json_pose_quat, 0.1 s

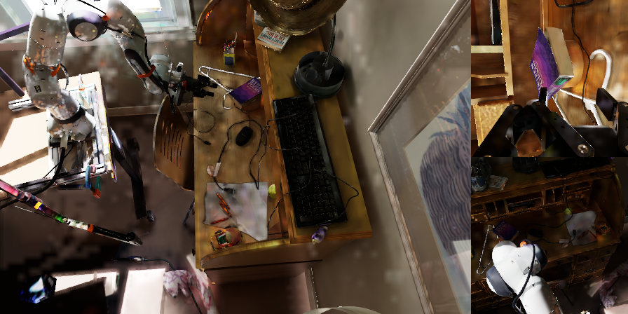R 660 -11 90, 90 -33 -29, -28 9 -96, 62. Camera 497 -978 1320, 12 43 -90, 96 -28 -1
{"arm": {"position": [0.660, -0.011, 0.090], "rotation": [0.339, -0.465, 0.654, -0.491], "gripper": 0.062}}

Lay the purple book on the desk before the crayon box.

{"arm": {"position": [0.666, -0.010, 0.089], "rotation": [0.345, -0.466, 0.655, -0.484]}}
